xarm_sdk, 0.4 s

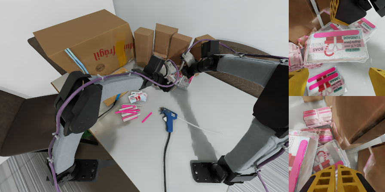R 518 -233 90, 56 36 -75, 66 -74 13, 0. L 452 -134 85, 45 -67 -59, -86 -51 -7, 93. Camera 61 -2 547, 51 1 -86, 1 -100 0
right.set_servo_cartesian([518.0, -233.2, 90.4, 169.9, -40.3, 48.0])
right.set_gripper_position(0)
left.set_servo_cartesian([452.2, -134.1, 84.6, -172.8, -53.3, -65.0])
left.set_gripper_position(850)

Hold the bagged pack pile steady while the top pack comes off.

right.set_servo_cartesian([521.4, -232.5, 74.2, 169.0, -40.2, 47.6])
left.set_servo_cartesian([459.5, -137.1, 80.9, -166.2, -52.5, -68.6])
